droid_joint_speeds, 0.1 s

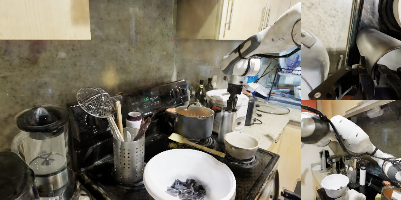R joints -18 32 -20 -97 16 125 -53, 545 -386 160, 0 1 -100, -11 99 1, 6. Camera 196 681 558, 63 -71 -31, -74 -67 3

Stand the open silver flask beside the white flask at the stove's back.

[0.01, -0.20, -0.03, 0.14, -0.11, -0.33, 0.08, 1.00]
